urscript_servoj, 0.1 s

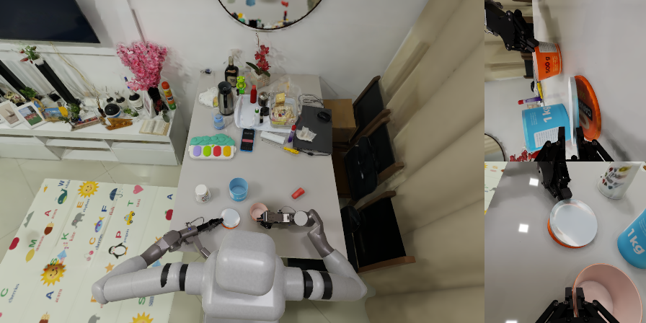R joints 2 48 -22 -117 3 16 59, 319 -65 58, 13 77 -63, 98 0 20, 5. L joints 25 67 23 -112 59 -19 17, 308 132 42, 50 -82 -30, -15 26 -95, 13. Camera -85 9 1313, 51 2 -86, 5 -100 1
servoj([0.0295, 0.8359, -0.3819, -2.0486, 0.0492, 0.2742, 1.0380]) # right
rq_move(238) # right
servoj([0.4363, 1.1715, 0.3952, -1.9613, 1.0287, -0.3375, 0.3005]) # left
rq_move(207) # left

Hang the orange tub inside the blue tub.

rq_move(255) # right
servoj([0.4578, 1.2390, 0.3682, -2.0215, 0.9650, -0.3108, 0.1980]) # left
rq_move(205) # left
